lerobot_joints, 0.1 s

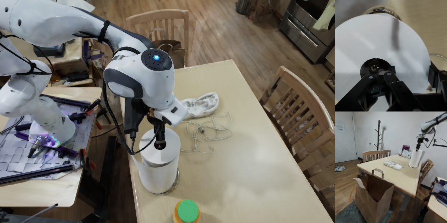R joints -12 0 -7 -117 -1 116 -23, 516 -176 279, -2 -1 -100, -10 99 -1, 46. Camera 551 -534 938, -1 57 -82, 100 0 -1
{"j1.pos": -11.5, "j2.pos": 0.2, "j3.pos": -7.0, "j4.pos": -117.1, "j5.pos": -0.6, "j6.pos": 116.4, "j7.pos": -23.3, "grip.pos": 52}

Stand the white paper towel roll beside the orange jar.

{"j1.pos": -11.4, "j2.pos": -1.2, "j3.pos": -6.9, "j4.pos": -119.1, "j5.pos": 0.0, "j6.pos": 117.9, "j7.pos": -24.3, "grip.pos": 77}
